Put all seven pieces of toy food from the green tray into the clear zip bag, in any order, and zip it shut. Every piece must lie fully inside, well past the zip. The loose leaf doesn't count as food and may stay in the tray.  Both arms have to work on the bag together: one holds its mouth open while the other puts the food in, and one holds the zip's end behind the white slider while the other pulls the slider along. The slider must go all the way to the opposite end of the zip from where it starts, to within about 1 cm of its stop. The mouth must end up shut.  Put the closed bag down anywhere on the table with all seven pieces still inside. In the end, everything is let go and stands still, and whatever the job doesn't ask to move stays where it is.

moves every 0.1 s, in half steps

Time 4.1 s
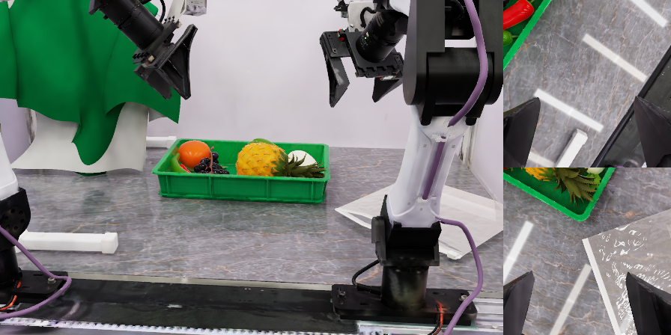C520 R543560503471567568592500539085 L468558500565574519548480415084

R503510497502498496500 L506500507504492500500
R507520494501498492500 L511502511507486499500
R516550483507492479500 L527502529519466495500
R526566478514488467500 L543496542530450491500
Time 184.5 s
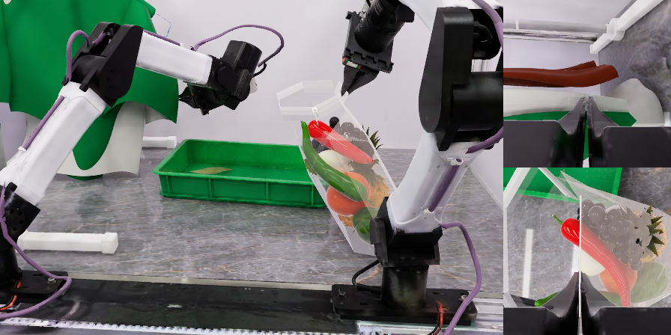C520 R538554490477567570595531502001 L459576574451522584530595493000

L500508504
L500510504
L501512503
L499516502
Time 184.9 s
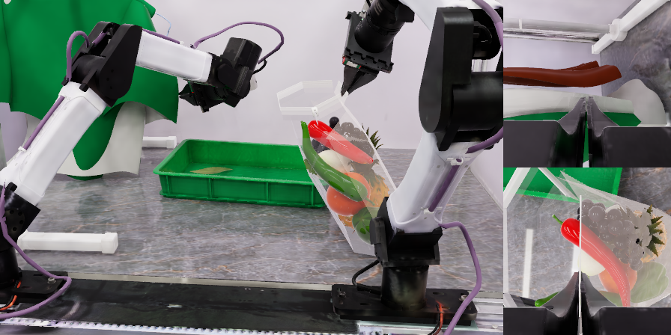C520 R538554490477567570595531502001 L459575574451521584531595494000

L499520502
L501520503
L501518503
L499516502
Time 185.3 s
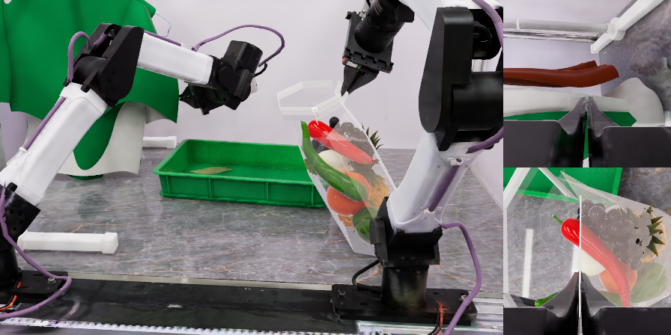C520 R538554490477567570595531502001 L459577574450522584530595493000

L499506502
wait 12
L500498494
L500498489
L498498484
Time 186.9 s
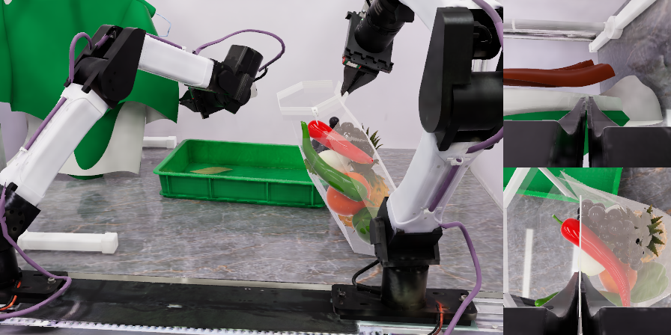C520 R538554490477567570595531502002 L459579574450523584528596491000

L498490480
L500480478504502495500
L502468475508500492500
L504460476510500491500
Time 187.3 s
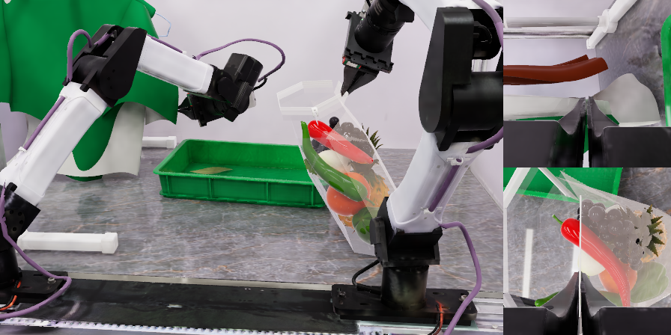C520 R538554490477567570595531502002 L458583572450524583525596488000

L503458477511500489500
L501464481510498491500
L499468487508498490500
L499468491508498490500
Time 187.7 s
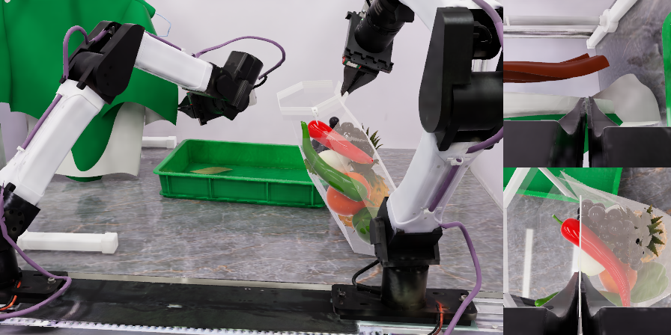C520 R538554490477567570595531502002 L459581570451524584527596488000

L499468491508498492500
L499468491508498492500
L499468491507498494500
L499470491507498494500
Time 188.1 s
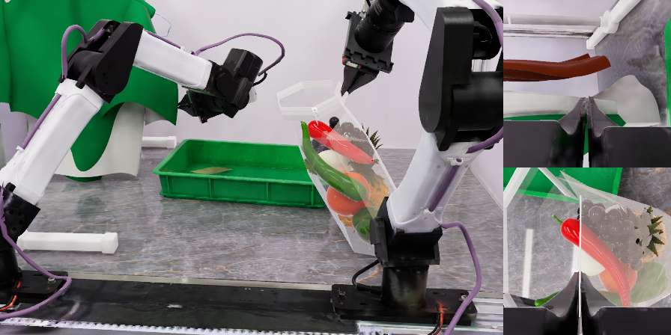C520 R538554490477567570595531502002 L459579569452523584529595490000

L499480493505498498500
L498492495
L496504498
L496510500
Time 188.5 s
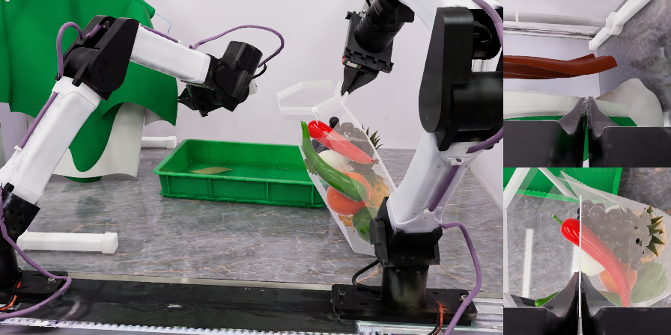C520 R538554490477567570595531502002 L459576569452522585531595492000

L496510500
L497510501
L497508501
L499504502
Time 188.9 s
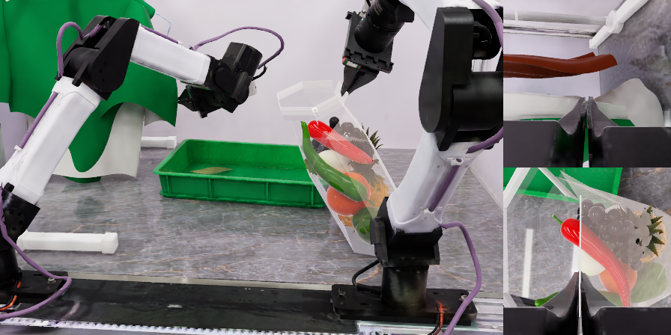C520 R538554490477567570595531502002 L459576568451522585530595492000

L499506502
L499506502
L499506502
L501506503
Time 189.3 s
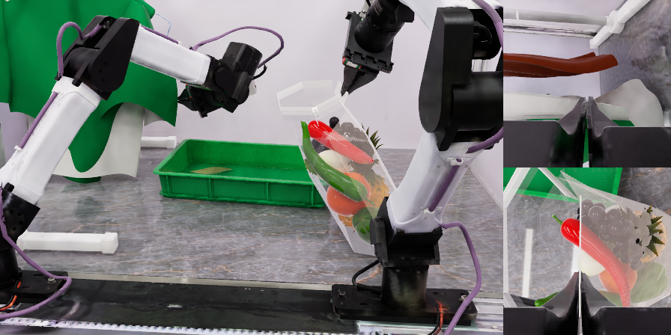C520 R538554490477567570595531502002 L459576568451522584530595493000

L501508503
R492502499 L503508508
R482502497499500497499 L507508514
R472504495 L510508517
R469506496500504496499 L516506524
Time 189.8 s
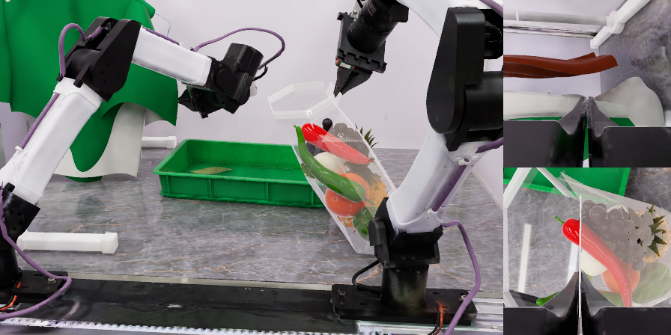C520 R534554489474568569595529506002 L459577569451521584529595493000

R470508498499508497499 L518504525
R474508500500512496499 L517500527
R477510503499514497499 L534496516
R481512505499514497499 L552494506
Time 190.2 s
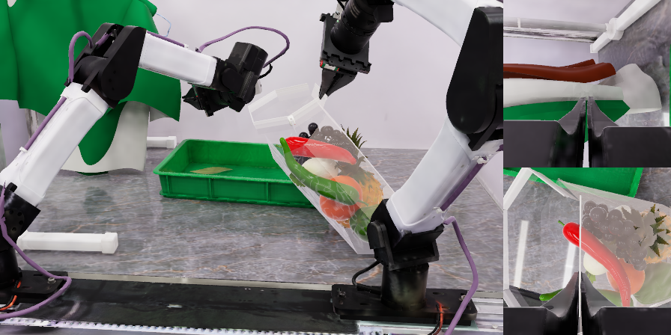C520 R527554487475568569596527509002 L462576572451521584530595494000

R492510510499516497499 L564488472485504483500
R502510512498516499499 L567488437475508466500
R508508512498514499499 L565486395462514445514
R508508512500512500499 L555492367450518432505
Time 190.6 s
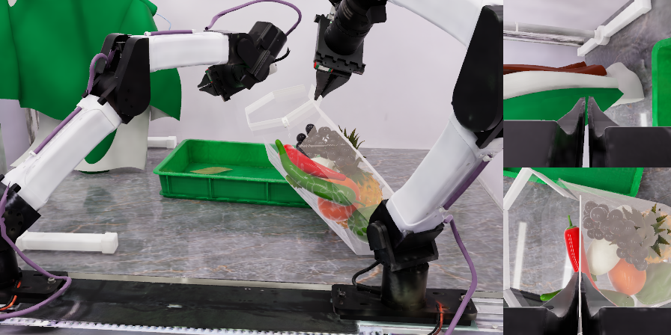C520 R526554487477568569596526507001 L473569567458531585545589489005

R506508511500510500499 L544506354440518425507
R506508511500510500499 L536498346435516421500
R504506510500508500499 L536466342437514411509
R503504508 L542440338443512403507
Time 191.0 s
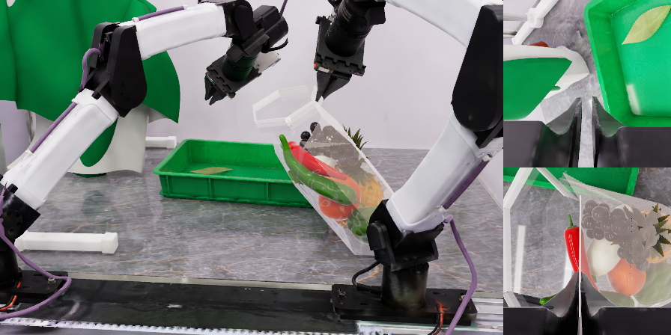C520 R527555488479569570597526503001 L478571549479564574567565464009

R500502506 L549434334444512401511
L556446333443514403507
L569458338440516404507
L577468341440518406500
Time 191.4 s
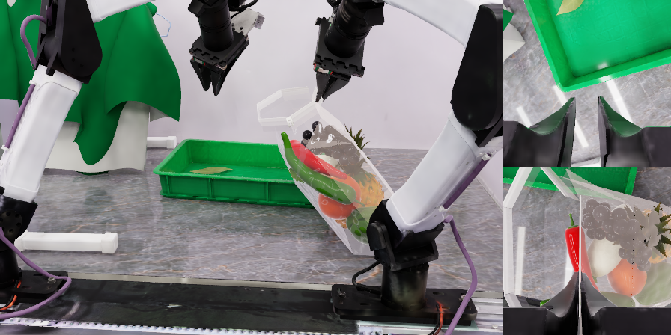C520 R527556488480569570597526502001 L481562528512581558584523450019

L583462346440518404500
L588450346442518400500
L590436347445518399500
L591424345445518397500
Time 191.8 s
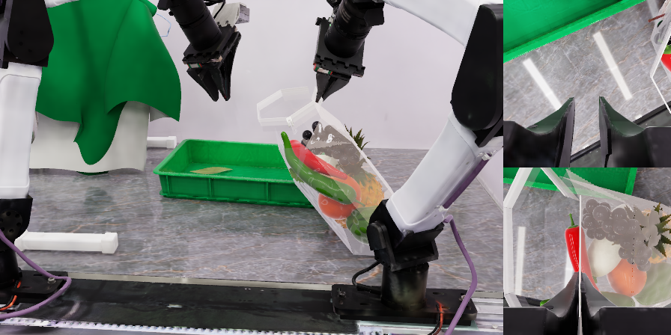C520 R527556488480569570596526502001 L487561508545582536582478448019

L600432359450524423500
L608442371456528449500
L613458389464534476500
L607480399467536497500
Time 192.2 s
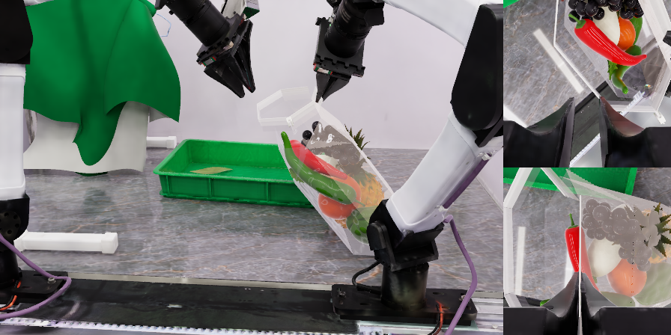C520 R527556488480569570596526502001 L500554492565574518569453445019

L578494416469532507500
L549504429471524512500
L517502444476516510500
L503492456481512505500
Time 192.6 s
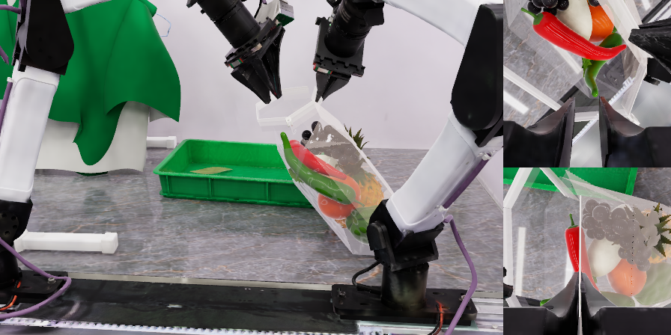C520 R527556488480569570596526502002 L509556486561579507567453442019

L500488463485508500500
L504486469486508496500
L507490473486508496500
L509490473487508495500
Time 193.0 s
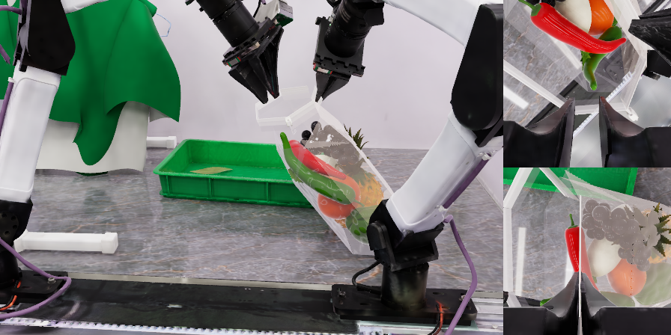C520 R527555488480569570596526502002 L508555484560580505567453442019

L510490476489506495500
L508494482491506496500
L505496487494504498500
L502498494
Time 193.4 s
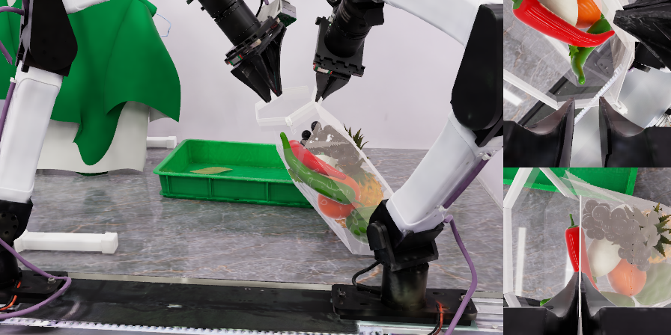C520 R527555488480568570596526502002 L509554482562579500564449443019

hold
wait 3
L503512499498498504500
L504522495496498509500
L509540489490498518500
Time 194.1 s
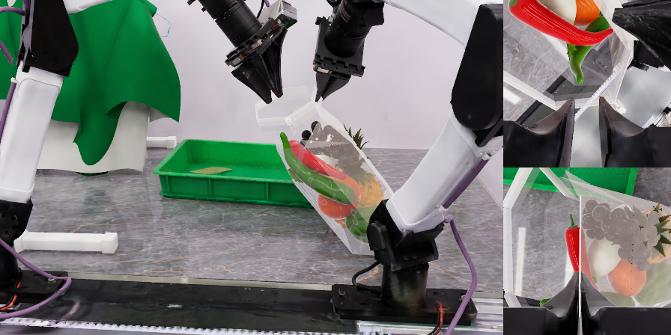C520 R527555488480568570596526502002 L509555481561579498565449444019

L512558486487498525500
L511564483485496526500
L505566483484496528500
L502554486488496523500
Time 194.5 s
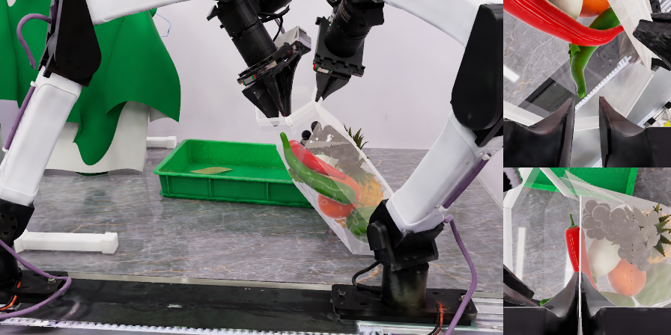C520 R527555488480568570596526502002 L513565478551585491570452448019

L503542488490496518500
L505538489492498514500
L505534489493498512500
L506530492496498509500
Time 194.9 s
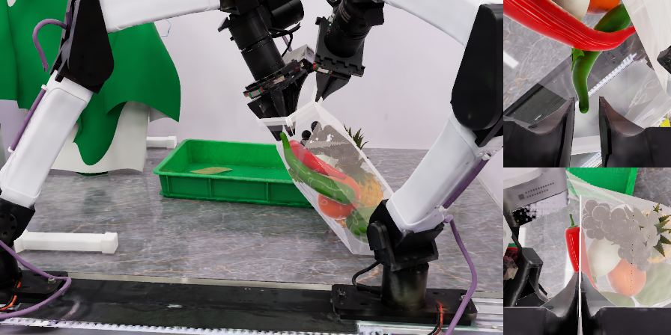C520 R527555488480568570596526502002 L514571476546588488574455450019

L505526493498498506500
L502516496498498504495
L498512499499498502495
L497512501501498503492
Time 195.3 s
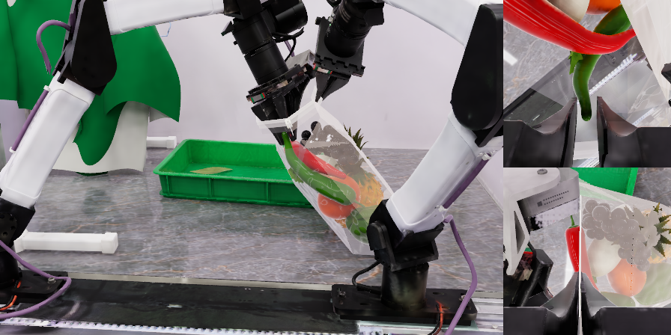C520 R527555488480568570596526502002 L515572475545588487574455451015

L497512501501500503493
L496510500501500503494
L496508500501500503495
L497508501501500503495
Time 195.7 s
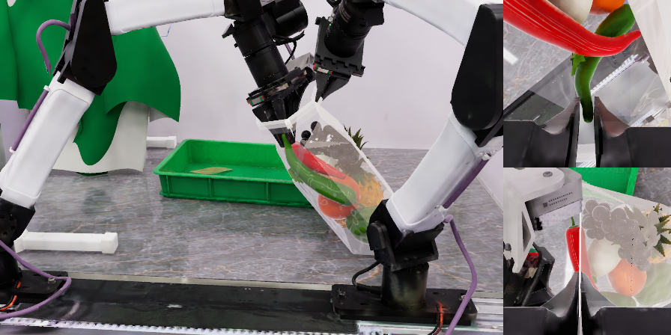C520 R527555488480568570596526502002 L515573475544589487575455451010

L497504501502500501495
L498500499500500500506
hold
L498494499
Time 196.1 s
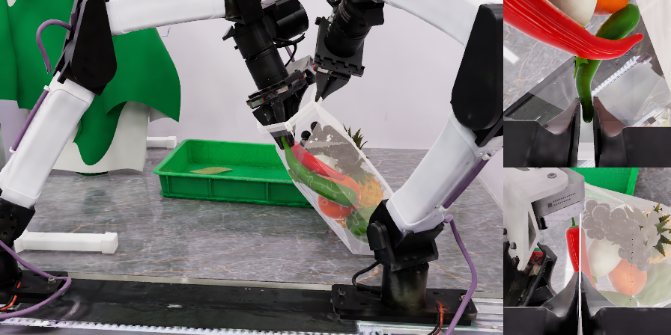C520 R527555488480568570596526502002 L515574476544589487575456451009

L499494497
L499494497
L499494497
L498494499
L499494497
L498494499
L498496499
L498494499
L499496497
L498496499
L498496499
L498496499
L499496497
L495492507499496502500
L493490517499492502500
L490488528498488504500
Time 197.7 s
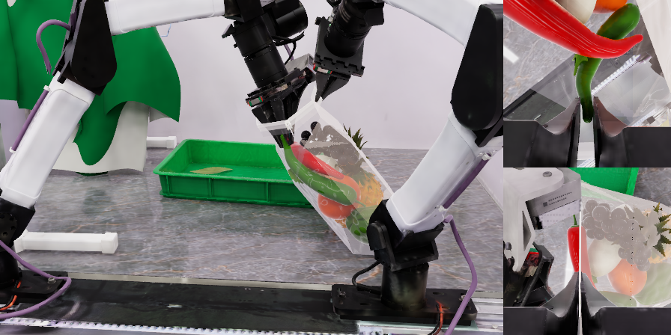C520 R527555488480568570596526502001 L514573476544589487576456451009

L490492539500482506500
L495504554503476508500
L498522566508470512500
L503546577514468514500
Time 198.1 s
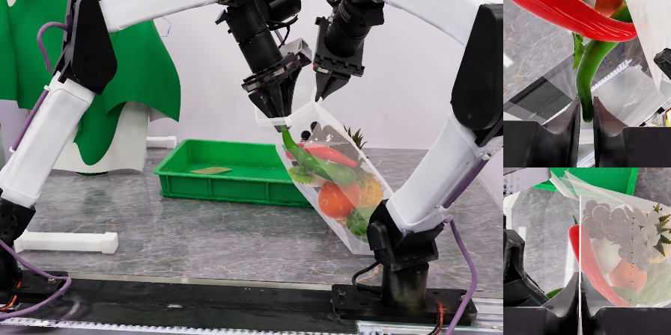C520 R527555488480568570596526502001 L513568479545589492579456457009

L507558583515468517500
L510558580516472513500
L516556580517476511500
L518556581518478510500
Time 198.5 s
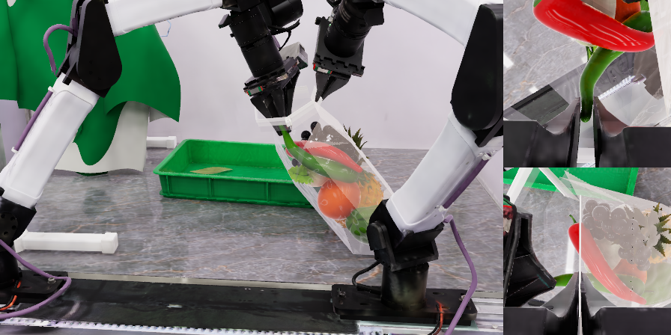C520 R527555488480568570596526502001 L514570484543590499583460462009

L520556582518480508500
L517556583518482508500
L515556584518482508500
L509554577518484510500
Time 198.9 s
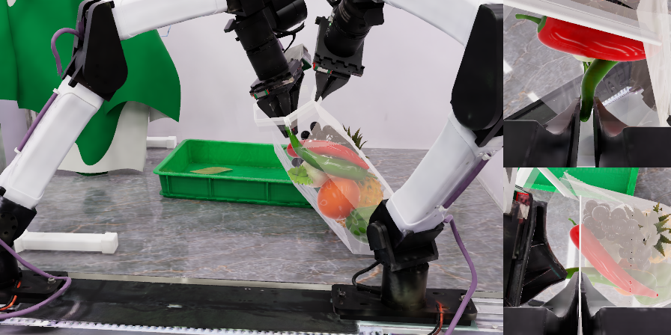C520 R527555488480568570596527502001 L516572487544590501584460463009

L504550573518484510500
L502548572517484511500
L503548571517484511500
R502502496 L501548570517484511500
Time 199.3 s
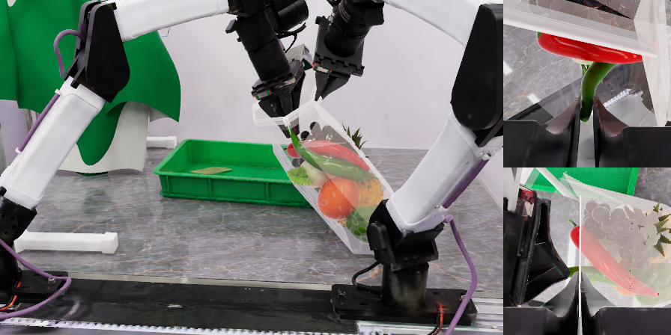C520 R527555489480568570596527502001 L517572487544590502584460463009

R502502496 L499548569515484511500
R502502496 L497546564515486511500
R502504494 L496542557515486511500
R503506493 L493534543515490511500
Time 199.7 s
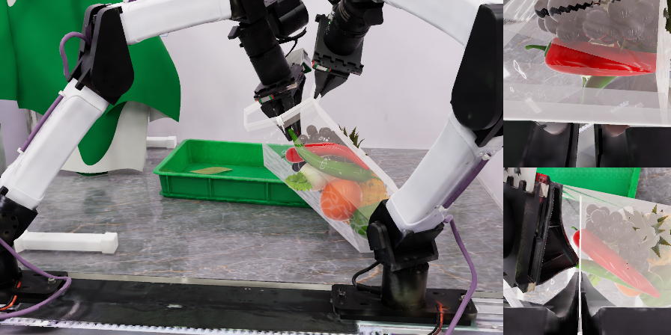C520 R527554489480567572596527502001 L518575493544589505585460466010

R504508491494498498500 L491526527512494512500
R504508491494498498499 L484522517510496513500
R504508491494498498500 L483522510505496513500
R502508490494498498500 L482522508505498513500
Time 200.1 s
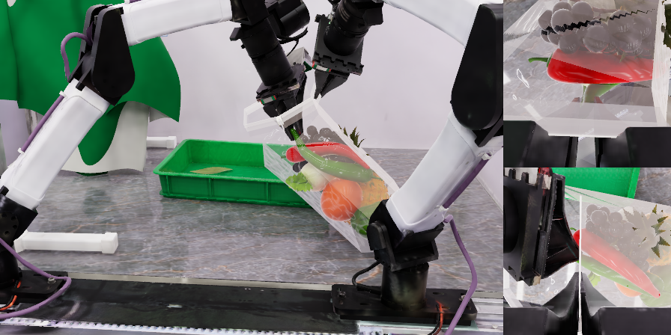C520 R527554490480567572596527502001 L519576494545589508585460466010

R502508490494498498500 L482522508505498513500
R502506490494498498500 L482522508504498512500
R502506490 L482522508504498512500
R502506490 L482522508504498512500
R503506493 L482522508504498512500
R503504493 L482522508504498512500
R503504493 L482522508504498512500
R503504493 L482522506504498512500
R503504493 L482522506504498512500
R502504494 L482522508504498512500
R500504494 L480522507504498512500
R502504494 L480522507503498514500
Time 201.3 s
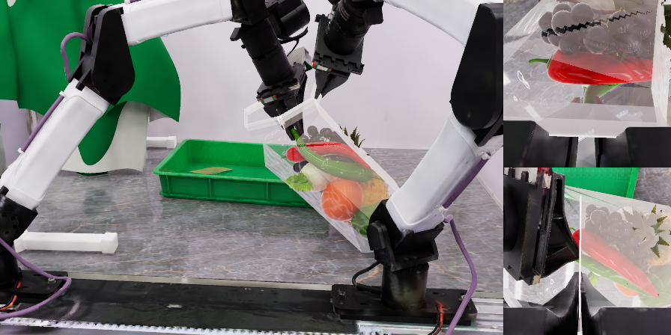C520 R527554489480567571596526502001 L519576495545589509585460466010

R502504494 L480522507503498514500
R502504494 L480522507503498514500
R500504496 L480522507503498514500
R500504496 L488514504502498510514
R498504495 L495506502500498506512
R498504495 L491496496498500506510
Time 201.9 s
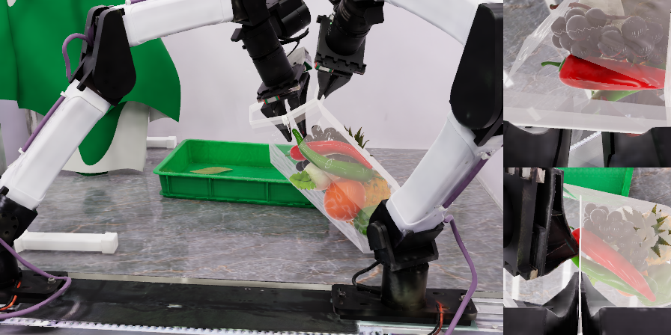C520 R529556488483569570597523501001 L519577496543589512586463466022

R493502497 L487482484490502502500
R483490510507498509499 L476454468484506496500
R484490513507498509500 L469436461482508492500
R486488514507498509500 L459412453479510483500
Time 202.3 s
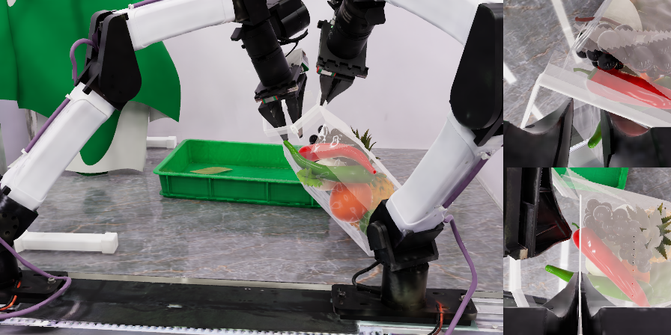C520 R529557487482572568597523501001 L517577499540591512588465469022

R488488514508500508499 L455388440477514471500
R491488516508502506499 L453364426476518460500
R498490516509504504499 L453338420480520448500
R501490518510506502499 L469336424484522446500
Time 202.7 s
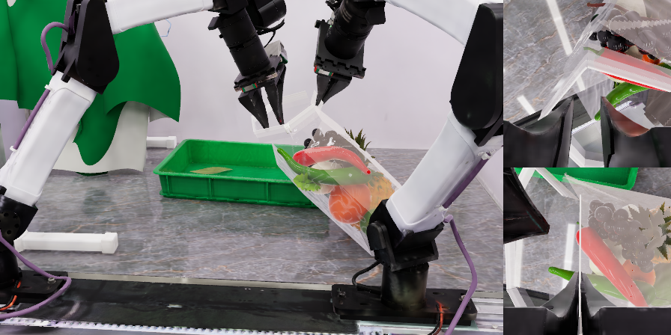C520 R527557486479571567597526503001 L508570498545589507587458474022

R503490519508506501499 L482354423487524449500
R503490519508506501499 L498388426488526460500
R503490519509504499499 L505424426486526470500
R502492516507504499499 L505438431488524478500
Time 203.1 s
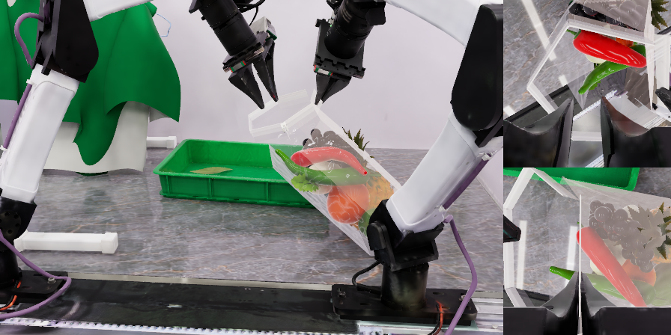C520 R527556487478570568596527503001 L507561497554584506582449473022

R503494514507502499499 L503440434490522478500
R504496510 L503440434489522480500
R504500506 L503440436489522480500
R503498503 L500440437491520481500
